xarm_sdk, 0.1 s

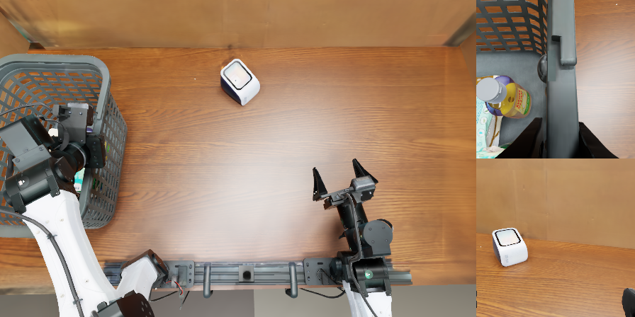R 242 -212 200, 98 20 0, 20 -98 1, 98. L 301 353 264, 66 0 -75, -4 -100 -4, 21. Camera 29 34 896, 33 -1 -95, -2 -100 0
right.set_servo_cartesian([241.6, -212.2, 199.7, 91.9, -89.6, 99.5])
right.set_gripper_position(850)
left.set_servo_cartesian([301.2, 353.4, 263.6, -177.3, -41.5, -4.2])
left.set_gripper_position(185)

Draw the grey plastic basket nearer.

right.set_servo_cartesian([241.6, -212.2, 199.9, 87.4, -89.6, 104.0])
left.set_servo_cartesian([293.8, 344.8, 264.6, -180.0, -41.5, -2.0])
left.set_gripper_position(96)
